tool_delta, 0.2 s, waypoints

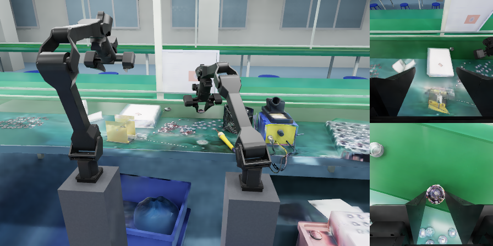R 82 428 1230, -8 89 44, 98 -1 19, 35. L -281 189 1033, 4 67 74, 100 1 -6, 86. Camera 462, 0 38 93, 100 0 0

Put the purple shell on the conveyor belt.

R499500503500500500495 L500500500500500500500
